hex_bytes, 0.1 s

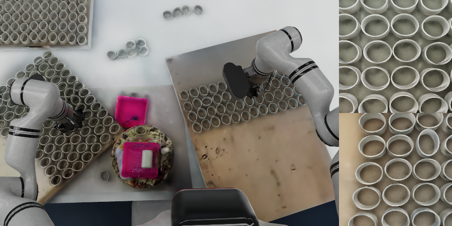R 242 923 307, 0 100 1, -30 -1 95, 4. L -287 924 194, 0 100 0, 71 0 70, 5. Camera 973, 0 97 24, 100 0 0

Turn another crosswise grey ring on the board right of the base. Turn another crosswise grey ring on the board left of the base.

8017F580B7FD7FB976CBD8047F7800802801961CE7
